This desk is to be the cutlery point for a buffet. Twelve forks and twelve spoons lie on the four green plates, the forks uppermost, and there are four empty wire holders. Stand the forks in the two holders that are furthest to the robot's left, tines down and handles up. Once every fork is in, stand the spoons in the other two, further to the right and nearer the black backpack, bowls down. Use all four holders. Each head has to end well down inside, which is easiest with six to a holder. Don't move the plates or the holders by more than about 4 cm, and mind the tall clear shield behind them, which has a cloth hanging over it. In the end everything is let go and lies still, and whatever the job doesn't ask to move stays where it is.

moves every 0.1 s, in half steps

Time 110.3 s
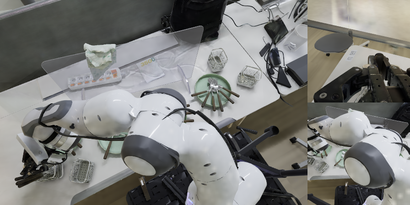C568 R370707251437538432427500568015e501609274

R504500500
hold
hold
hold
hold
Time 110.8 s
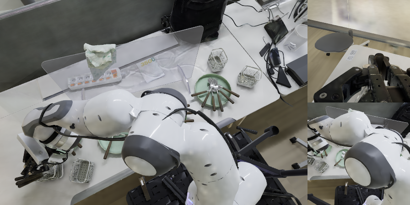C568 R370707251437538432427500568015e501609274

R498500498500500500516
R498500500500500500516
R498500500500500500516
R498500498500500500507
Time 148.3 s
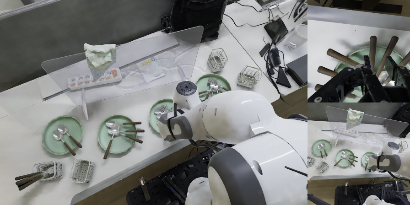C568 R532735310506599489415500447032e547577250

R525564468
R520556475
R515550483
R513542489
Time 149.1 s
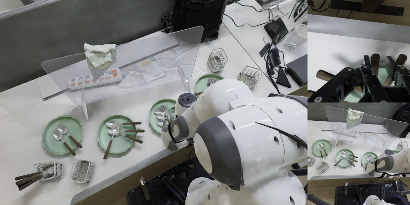C568 R534748304506599489416499446032e544582264

R508520499
R508522501
R506516500
R506512502
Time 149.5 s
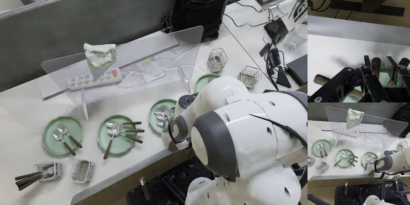C568 R535750304506599489416499446032e543583267

R506506504
R506502506
R506500506
R506500506
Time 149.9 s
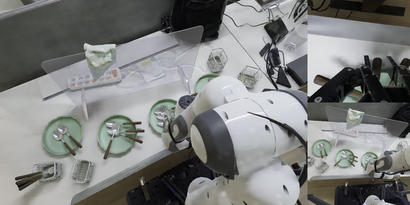C568 R535751304506599490416500446032e543583267

R504500502
hold
R500500496
R498500494
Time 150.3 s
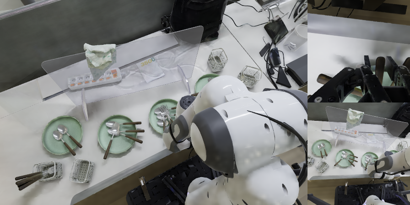C568 R536751305506599491416500446032e543583268

R498500494
R498500496
hold
hold
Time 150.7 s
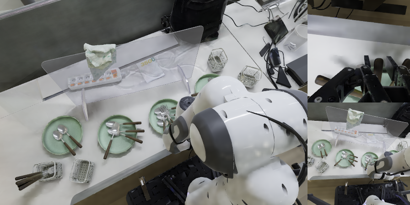C568 R535751304506599492416500446032e543583268

hold
hold
R500498500500502500468
R500498500500502500468
R500498500500500500472
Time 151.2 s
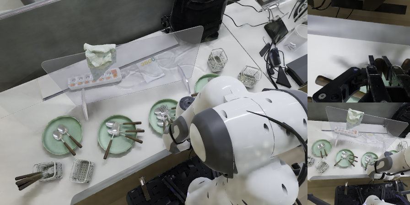C568 R535751304506599492416500446016e543583268

R500498500500500500482
R500498500500500500486
R500498500500500500486
R500498500500500500486
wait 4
R500490500
R500482500
R498466500
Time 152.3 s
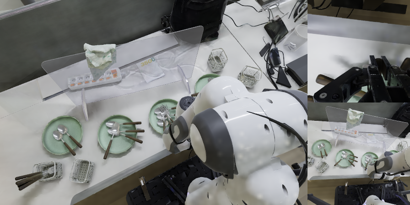C568 R535750305506600492416500446015e543583267

R498452498
R491434491496502498490
R483420485494506498490
R464416475490510495490
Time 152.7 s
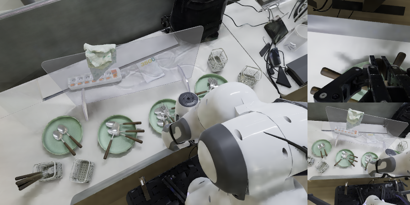C568 R534743305507599490415500447015e545580258

R448416468488514493490
R433424461484518493490
R423434460483520491490
R417444462481522491490
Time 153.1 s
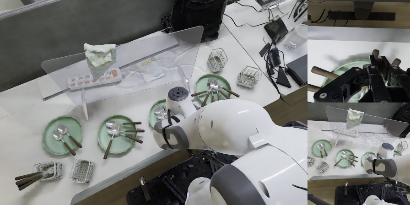C568 R526733299510598482411501455015e547576245

R415450463479524490490
R413456463477524490490
R413458463477524492490
R411460463475524492490
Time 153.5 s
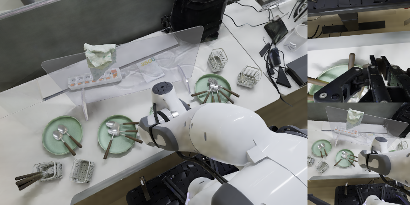C568 R514727293511595472406501465015e546576242

R411460463475524492490
R409462463474524494490
R407464463472524494490
R407466461472524494490
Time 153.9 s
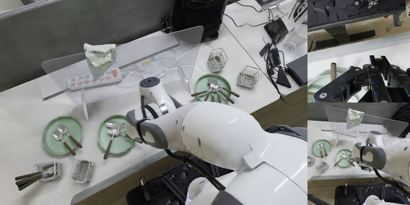C568 R504721288510592462403500475015e545576242

R407466461472524494490
R405466461472524496490
R405464461472524496490
R405464463470524496490
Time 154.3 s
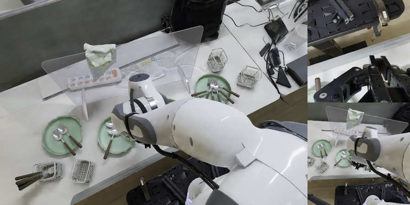C568 R491715281506587450401500488015e542577244

R405462463470524498490
R405462463470522498490
R405460463470522500490
R403460461472522500490
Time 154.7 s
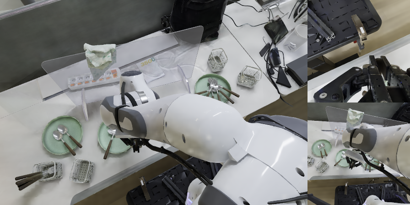C568 R480709275500580440400500500015e540577246

R403458461472522500490
R403458461472522500490
R403458461472522500490
R405456461470522502490
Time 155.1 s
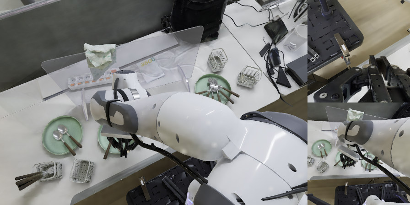C568 R467703269492573432401500511015e538578247

R405456461470522502490
R403456463470522504490
R403458463470520504490
R401458462469520506490
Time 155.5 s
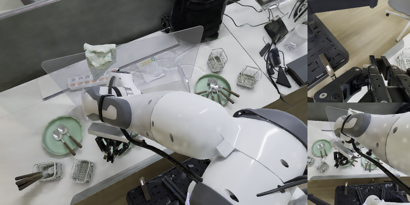C568 R456697263482565426403499522015e536579249

R401458462469520506490
R400458464469520508490
R400458466467520508490
R398460466467520510490
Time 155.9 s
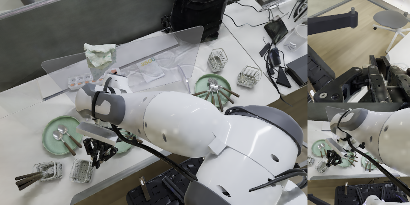C568 R443691258472554421406499533015e534579250

R396462468465520509490
R396466470463520511490
R394468470463520513490
R392472472463520515490
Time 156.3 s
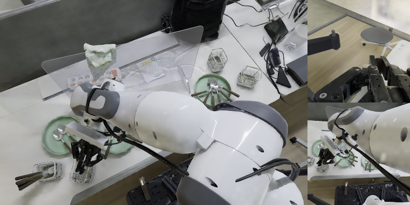C568 R430686253460541418410499543015e530581253

R394476472463518515490
R419482482471512512490
R425488482477510512490
R431490483479510512490
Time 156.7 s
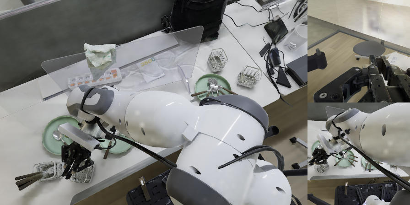C568 R420685248453529417413502550015e526583257

R433490481481508515490
R441494484485506513490
R449498486487506513490
R453500490491504511490
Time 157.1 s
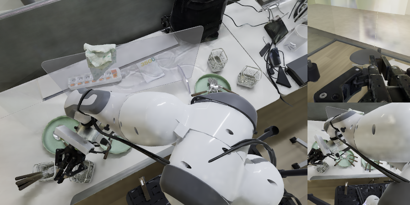C568 R415684245450522417415502552015e524585258

R457502491493504510490
R458502493493504510490
R462502495495504510490
R462504493495504508490
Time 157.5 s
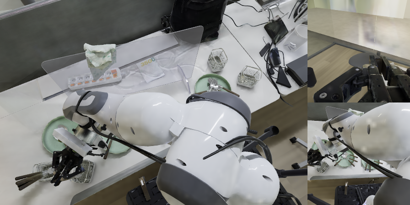C568 R413684243449519416415502553015e522586259

R464506493497504508490
R466504495497504508490
R470504498498504506490
R472502502498502506490
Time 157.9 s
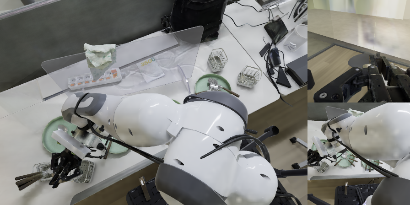C568 R411685242448519416415502553015e521587259

R474502504500502506490
R473500506500502506490
R476502504500502506490
R480502504498502506490
